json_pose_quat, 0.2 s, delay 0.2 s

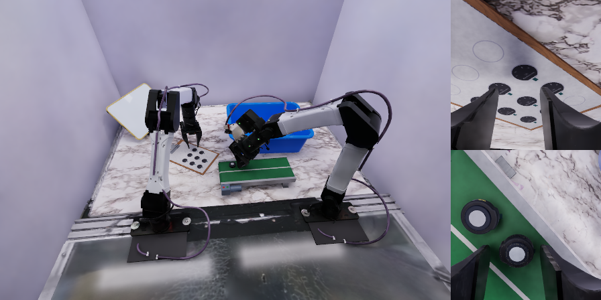R 226 -10 71, 35 43 -83, 77 -63 -1, 46. L 387 202 37, -3 1 -100, 19 -98 -1, 39. Camera -386 112 710, 73 -6 -68, -8 -100 0
{"right": {"position": [0.226, -0.010, 0.071], "rotation": [0.126, -0.866, -0.409, -0.259], "gripper": 0.046}, "left": {"position": [0.387, 0.202, 0.037], "rotation": [0.006, -0.995, -0.095, 0.013], "gripper": 0.039}}

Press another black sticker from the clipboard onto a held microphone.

{"right": {"position": [0.228, -0.011, 0.120], "rotation": [0.126, -0.866, -0.407, -0.263]}, "left": {"position": [0.388, 0.201, 0.039], "rotation": [0.002, -0.996, -0.091, 0.009], "gripper": 0.040}}
